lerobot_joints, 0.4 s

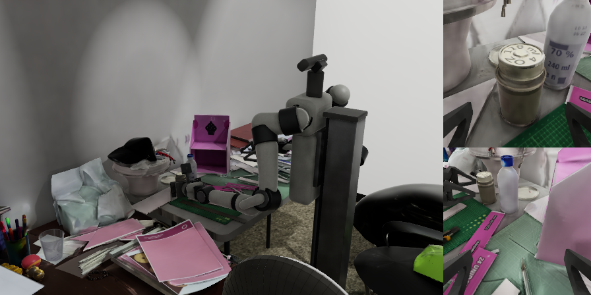R joints 43 36 21 -144 20 17 -41, 388 -155 131, 71 66 -26, 68 -73 0, 89. L joints 18 26 -1 -109 12 4 -30, 508 152 55, 80 -55 -23, -57 -82 1, 89. Camera -665 1463 871, 56 -76 -34, -81 -59 0
{"right_j1.pos": 43.4, "right_j2.pos": 35.8, "right_j3.pos": 20.7, "right_j4.pos": -144.3, "right_j5.pos": 20.4, "right_j6.pos": 16.6, "right_j7.pos": -40.5, "right_grip.pos": 99, "left_j1.pos": 18.2, "left_j2.pos": 26.0, "left_j3.pos": -1.4, "left_j4.pos": -108.6, "left_j5.pos": 11.9, "left_j6.pos": 4.2, "left_j7.pos": -30.0, "left_grip.pos": 99}

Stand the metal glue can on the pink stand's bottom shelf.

{"right_j1.pos": 43.4, "right_j2.pos": 35.8, "right_j3.pos": 20.7, "right_j4.pos": -144.3, "right_j5.pos": 20.4, "right_j6.pos": 16.6, "right_j7.pos": -40.5, "right_grip.pos": 99, "left_j1.pos": 13.5, "left_j2.pos": 22.0, "left_j3.pos": -3.9, "left_j4.pos": -102.4, "left_j5.pos": 8.9, "left_j6.pos": 3.3, "left_j7.pos": -29.6, "left_grip.pos": 100}
